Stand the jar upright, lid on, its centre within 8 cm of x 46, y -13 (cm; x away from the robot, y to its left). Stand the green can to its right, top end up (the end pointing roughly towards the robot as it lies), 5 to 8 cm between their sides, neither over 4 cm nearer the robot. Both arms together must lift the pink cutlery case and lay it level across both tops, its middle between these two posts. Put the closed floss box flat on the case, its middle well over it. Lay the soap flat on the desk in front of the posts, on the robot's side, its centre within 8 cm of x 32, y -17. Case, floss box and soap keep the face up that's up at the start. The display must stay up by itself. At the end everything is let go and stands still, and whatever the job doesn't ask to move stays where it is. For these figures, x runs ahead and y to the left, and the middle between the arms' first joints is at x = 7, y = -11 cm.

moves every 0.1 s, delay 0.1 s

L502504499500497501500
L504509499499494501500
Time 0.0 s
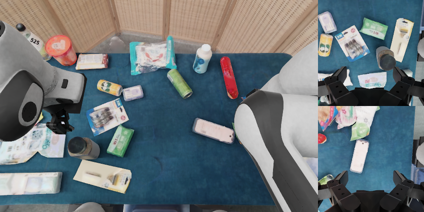C567 R565641290500600498493498400085e556555174 L437639298500600500496500400085e432555180

L508518498498488502500
L511528497498483503500
L514537496497478504500
L515542496497476504500
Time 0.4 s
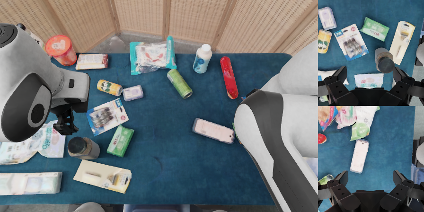C567 R565641290500600498493498400085e556555174 L439643298497600498509498400085e433554182

L515544496497474504500
L514544496497473504500
L514543496497473504500
L514543496496473504500
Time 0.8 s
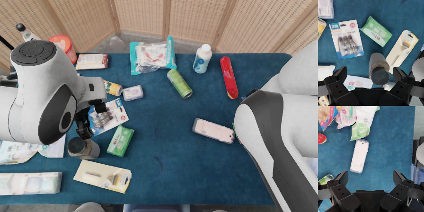C567 R565641290500600498493498400085e556555174 L444655296493600494534497406085e437552188

L515543496496473504500
L515543497496473504500
L515544497497473504500
L515544497497473504500
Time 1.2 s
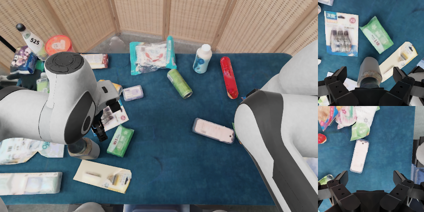C567 R565641290500600498493498400085e556555174 L449665295490599489558497418085e440550196

L515544496496473504500
L516544496496473504500
L516542496496474503500
L515539497497476503500
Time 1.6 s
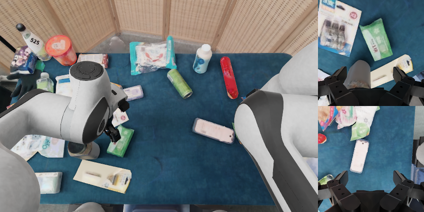C567 R565641290500600498493498400085e556555174 L453677294488598484577498436085e442548206

L513532498497480502500
L511527499497483501500
L510522501498485501500
L509519502498487501500
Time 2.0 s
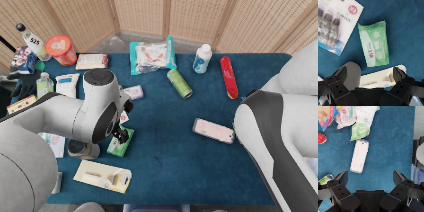C567 R565641290500600498493498400085e556555174 L456684292489597479587499450085e443547215

L508516502498489500500
L507515502499491500500
L507514502499492500500
L507514501499492501500
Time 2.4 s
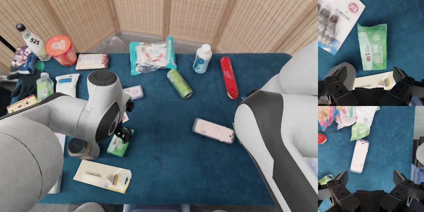C567 R565641290500600498493498400085e556555174 L457688292490597478591500458085e443547220

L507513501499492501500
L505511502499494500500
L503508502499496500500
L501506503
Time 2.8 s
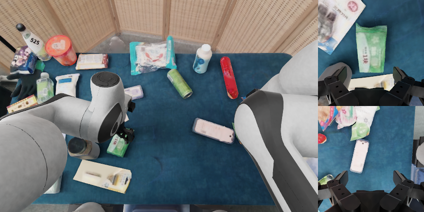C567 R565641290500600498493498400085e556555174 L459690292491597476593500463085e443547223

L501505503
L501504503
L501504502
L501504502
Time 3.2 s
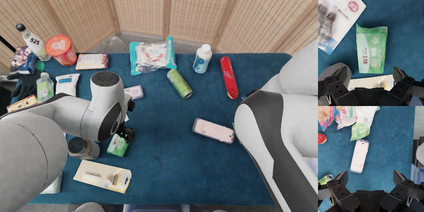C567 R565641290500600498493498400085e556555174 L459690292491597476593500464085e442547224

L501503501
L500502501
hold
hold
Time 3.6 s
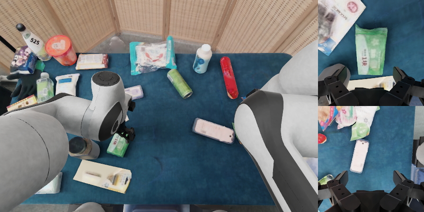C567 R565641290500600498493498400085e556555174 L459691292492597475594499465085e442548226

hold
hold
hold
L500508500
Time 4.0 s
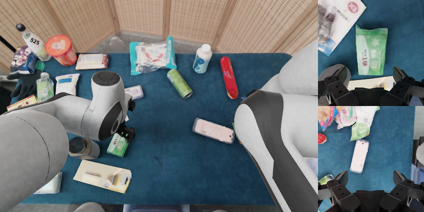C567 R565641290500600498493498400085e556555174 L459691292491597476594500465085e442548227

L501517500
L502528499500501500500
L502533497
L502534496
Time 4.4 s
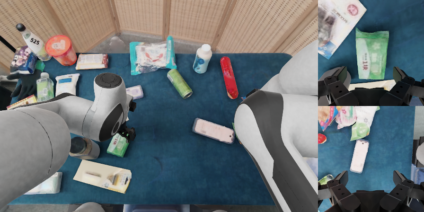C567 R565641290500600498493498400085e556555174 L459696294490597477593501464085e442548231

L501528496
L500523496
L499518498
L499514499
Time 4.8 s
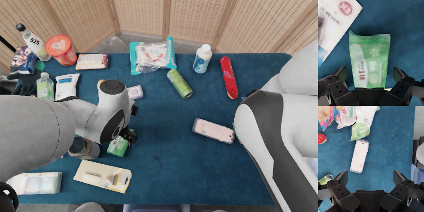C567 R565641290500600498493498400085e556555174 L460704293491597476593500463085e440550240

L498513499
L498509500
L497509500
L497510501
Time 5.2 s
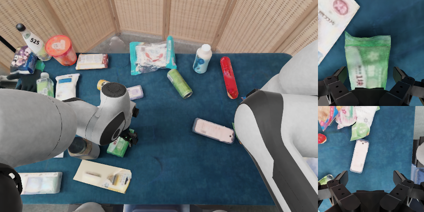C567 R565641290500600498493498400085e556555174 L460706292491597476593500463085e439551244

L497510501
L497509501
L497506501
L497504501
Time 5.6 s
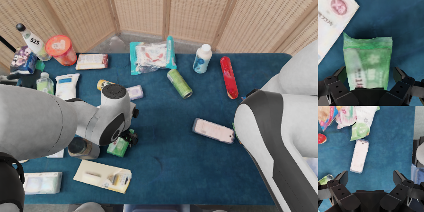C567 R565641290500600498493498400085e556555174 L460708292491597476593500463085e439552246

L497502501
L497502501
L497501501
L498501500
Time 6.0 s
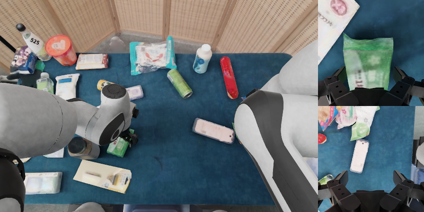C567 R565641290500600498493498400085e556555174 L460709292491597476593500464085e439552246

hold
hold
hold
hold
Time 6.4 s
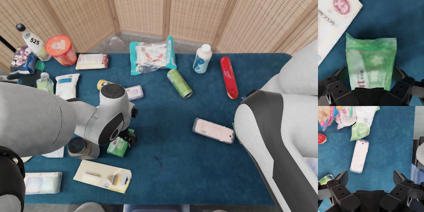C567 R565641290500600498493498400085e556555174 L459709292491597476593500464085e438553247

hold
hold
hold
hold
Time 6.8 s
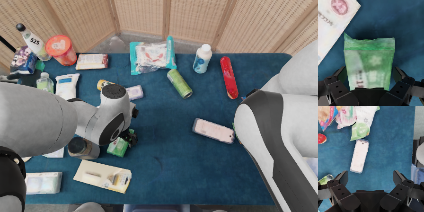C567 R565641290500600498493498400085e556555174 L460709292491597476593500464085e439553247

L499500500500500500460
L500500500500500500460
L500500500500500500460
L500500500500500500460
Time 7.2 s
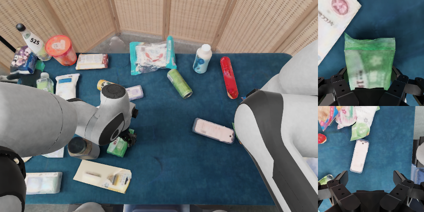C567 R565641290500600498493498400085e556555174 L460709292491597476593500464064e439553247

L500500500500500500460
L500500500500500500460
L500500500500500500460
hold
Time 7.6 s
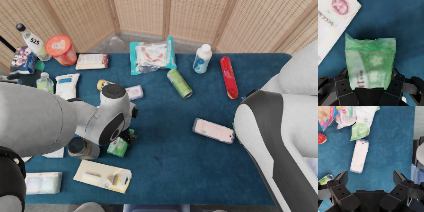C567 R565641290500600498493498400085e556555174 L460709292491597476593500464064e439552246

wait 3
L500491500
L500481500
L507467497500506500490
L514454494500511500490
L523458489500519501490
L529466485501524501490
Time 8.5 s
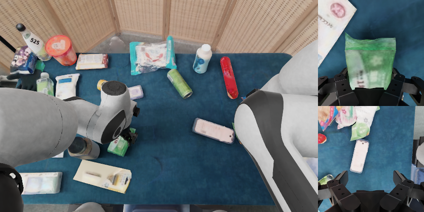C567 R565641290500600498493498400085e556555174 L463702293490597476590499457064e441551241

L532479482501526501490
L533488479500527501490
L531493479499527501490
L528495480499528502490
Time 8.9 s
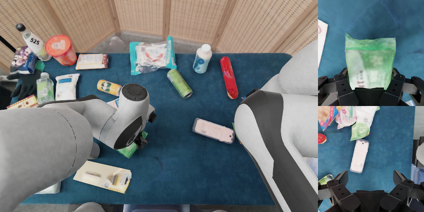C567 R565641290500600498493498400085e556555174 L475699288485597481576499435064e445549234

L527496482499528502490
L528496484499528502490
L530497486499528502490
L532498487499529501490
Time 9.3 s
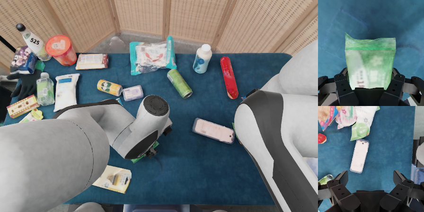C567 R565641290500600498493498400085e556555174 L484699283479597487555500416064e447549233

L534499487499529501490
L535499487499528501490
L535500487499528501490
L535500488499528501490
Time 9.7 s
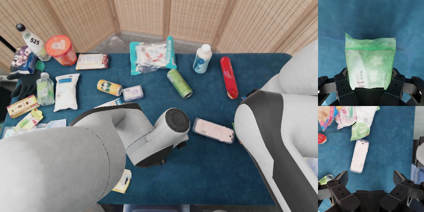C567 R565641290500600498493498400085e556555174 L495699279476597494529501404064e449550234

L533504489498526501490
L529507491498523501490
L523508493498519501490
L514512496498513501490
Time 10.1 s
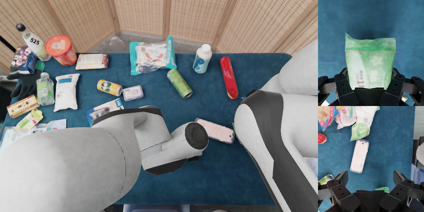C567 R565641290500600498493498400085e556555174 L504700276475597500506501400064e452551237

L508513498498507501490
L504513500499503500490
L502512501
L502511502
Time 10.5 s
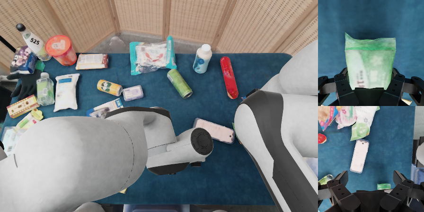C567 R565641290500600498493498400085e556555174 L505704275475597500499500400064e453553243

L502507502
L502506502
L502506502
L502506502
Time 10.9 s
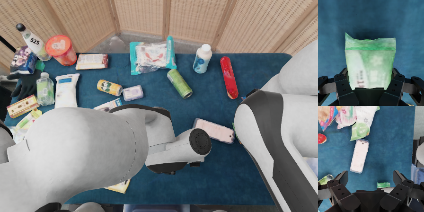C567 R565641290500600498493498400085e556555174 L505707275475597500499500400064e454555246

L502504502
L502502502
L502500502
L501499503
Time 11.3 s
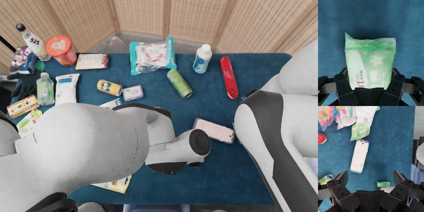C567 R565641290500600498493498400085e556555174 L506708275475597499499499400064e454555248

L501498502
L500499502
hold
hold
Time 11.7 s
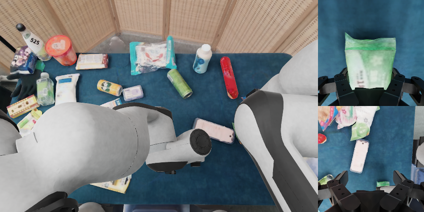C567 R565641290500600498493498400085e556555174 L506708275475597500500500400064e454556248

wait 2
L499502500
L499506500
L499506499500501501521
L500505498499500501521
L502503499499500500521
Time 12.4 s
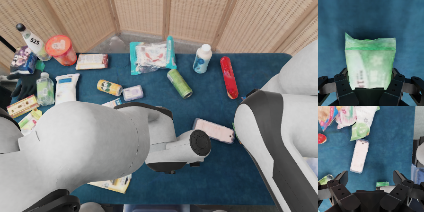C567 R565641290500600498493498400085e556555174 L506709275474597501499501400071e455556248

L502502499499500500514
L500502499499500500506
L500502498
L499502498
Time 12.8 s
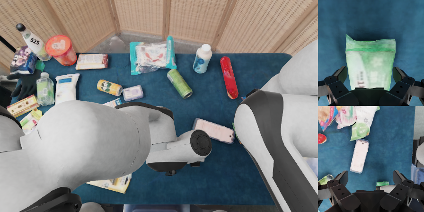C567 R565641290500600498493498400085e556555174 L506709276475597501499501400085e455556249

L499502499
hold
hold
hold
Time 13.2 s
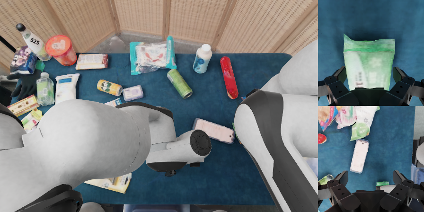C567 R565641290500600498493498400085e556555174 L506709275474597500499500400085e455556249

hold
L500494500
L500489500
L500483500
L499478499
L497469500
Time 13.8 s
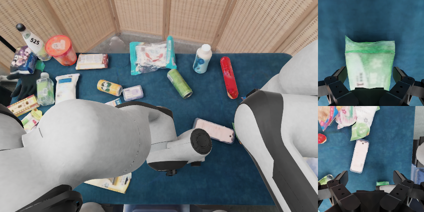C567 R565641290500600498493498400085e556555174 L507708275475597499500499400085e454556247

L495462500
R498503505501497500500 L492458501
R497505509501494499500 L489456501
R493511520503486499500 L484456502502502500500
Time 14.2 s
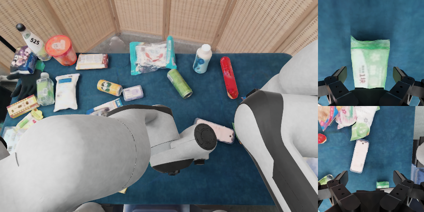C567 R565641290500600498494498400085e557554175 L509699276476597498500498400085e453552239

R490516529504481498500 L480458502502503500500
R488521535504476497500 L472463505502504498500
R488525538504474496500 L466467506502504497500
R488526541504472496500 L458474510501505496500
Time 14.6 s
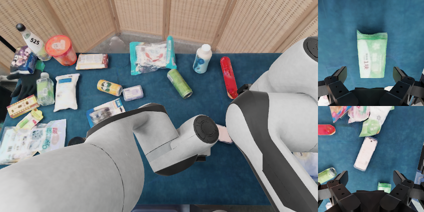C567 R562645298502600504514503401085e558552180 L507688278478598498497497400085e450549225

R488525542504472496500 L452478512501506495500
R488524543504472496500 L450482513500507494500
R488523544504472497500 L451484513500507493500
R488523543504472497500 L454485512501507492500
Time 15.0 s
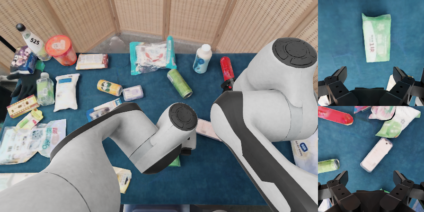C567 R557652309504599510541508409085e560549191 L494683283483598496491495401085e446548214

R489523543504472497500 L456485511501507491500
R489524541504472496500 L457485509501508490500
R489524539504471496500 L458485507501508490500
R488524537504471496500 L458485505501508490500
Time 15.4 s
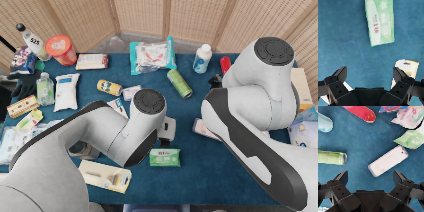C567 R553658319503599516564510424085e560547202 L482679288491599495484493402085e441547208

R488524535504472496500 L459486503501508490500
R488524534505472496500 L459485499501508490500
R488524533505472496500 L459485496500508490500
R487524531505472496500 L459485493499508490500
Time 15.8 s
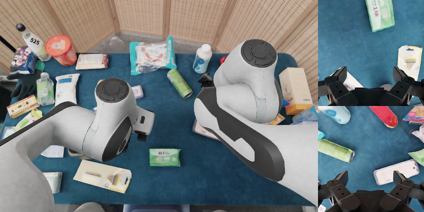C567 R549664327501598521583511445085e560547213 L470676292499600494476494403085e436548203

R487524529505472497500 L459484491499508489500
R486524528505472497500 L459484489499508489500
R486524527505472497500 L459484488499507489500
R486524526505472497500 L460485486500507489500
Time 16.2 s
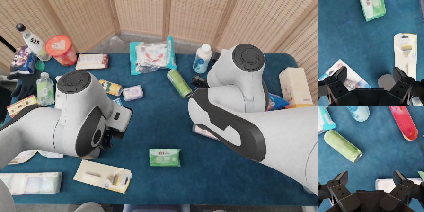C567 R546670334498597526595510471085e558548222 L458672292508599491468494406085e432549197

R485524525505473497500 L460485485500508490500
R485525524505473497500 L461486483500508490500
R485525524506473497500 L460486482500508491500
R485525523506472497500 L461486481500508491500
